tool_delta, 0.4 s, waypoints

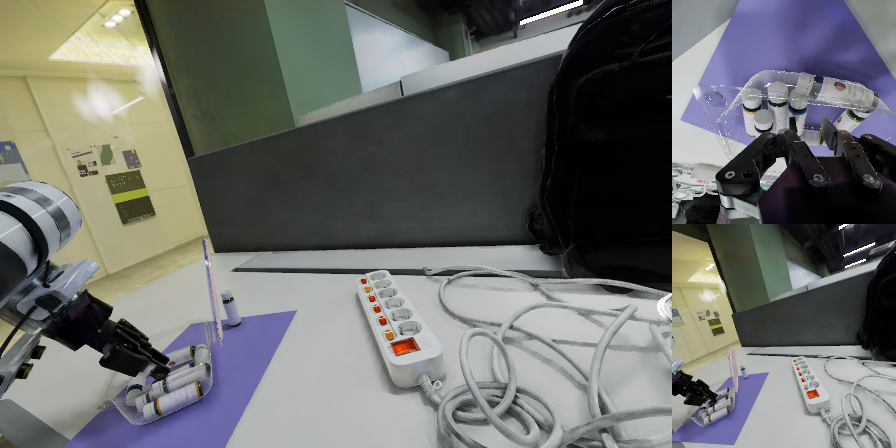R -358 282 464, 45 86 23, -51 4 86, 32. Camera 323, -5 23 97, 98 22 0

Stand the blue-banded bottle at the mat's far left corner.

R499512498500500500501
